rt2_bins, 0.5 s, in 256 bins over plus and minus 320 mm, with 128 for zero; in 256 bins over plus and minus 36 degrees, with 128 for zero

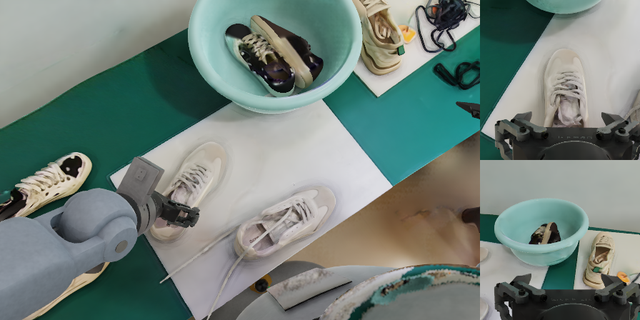R 300 -436 280, 73 35 -59, 41 -91 -3, 103. L 351 113 107, 24 -31 -92, -79 -61 0, 103. Camera 126 66 952, 28 -11 -95, -37 -93 0

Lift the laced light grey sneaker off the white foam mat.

0 128 128 128 128 128 128 0 128 127 106 127 129 133 0
